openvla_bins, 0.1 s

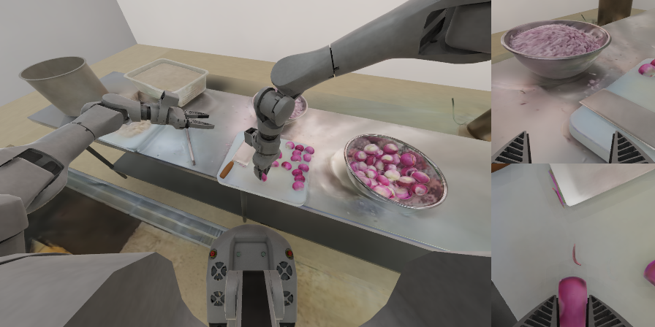R 70 49 651, 1 58 82, 75 -54 38, 24. L -176 -202 723, 80 -4 60, 43 73 -53, 75. Base. Head 0 54. Camera 626, -1 -58 -81

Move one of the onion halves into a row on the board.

126 129 130 127 128 129 41 128 128 128 128 128 128 159 128 128 128 128 128
